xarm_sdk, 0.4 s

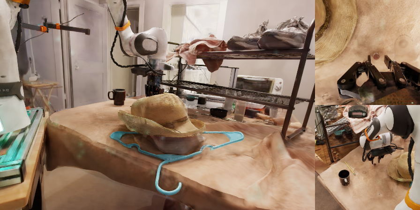R 556 62 53, -1 0 -100, -10 99 0, 45. Camera 188 -662 245, 47 85 -23, 88 -46 7
arm.set_servo_cartesian([555.6, 61.8, 52.9, 179.7, -0.8, -174.3])
arm.set_gripper_position(428)

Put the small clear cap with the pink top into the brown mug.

arm.set_servo_cartesian([560.3, 63.6, 29.5, 179.8, 0.0, -174.4])
arm.set_gripper_position(425)
